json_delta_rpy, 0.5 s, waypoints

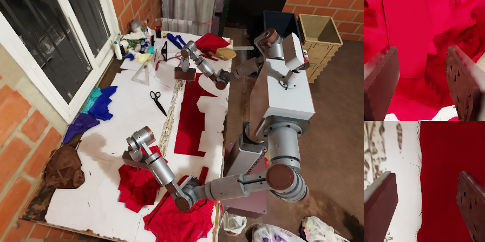R 498 -391 76, 0 -1 -100, -100 -7 0, 39. L 600 325 139, 0 0 -100, -100 3 0, 30. Camera 321 656 1183, 10 -54 -83, -98 -19 0

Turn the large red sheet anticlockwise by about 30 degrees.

{"right": {"position": {"x": -2.3, "y": -3.5, "z": -57.6}, "rotation": {"roll": 0.5, "pitch": 0.2, "yaw": -0.3}, "grip": 0.45}, "left": {"position": {"x": 0.1, "y": -0.1, "z": 0.2}}}
